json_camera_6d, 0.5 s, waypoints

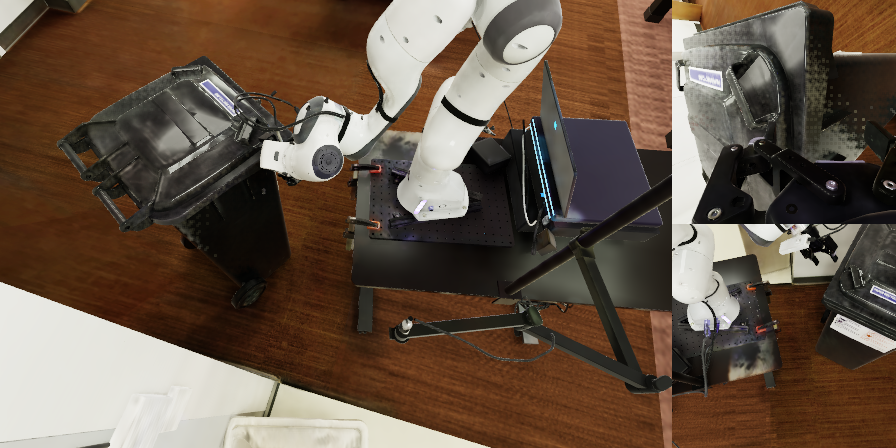R -181 -180 1023, -49 -16 86, 47 78 42, 88. Camera 1058, 1 -44 -90
{"arm": {"position": [-0.181, -0.180, 1.023], "rotation": [0.738, -0.604, 0.302, 0.468, 0.780, 0.415], "gripper": 0.088}}

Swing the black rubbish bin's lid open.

{"arm": {"position": [-0.194, -0.189, 1.047], "rotation": [0.731, -0.610, 0.305, 0.514, 0.787, 0.341], "gripper": 0.088}}
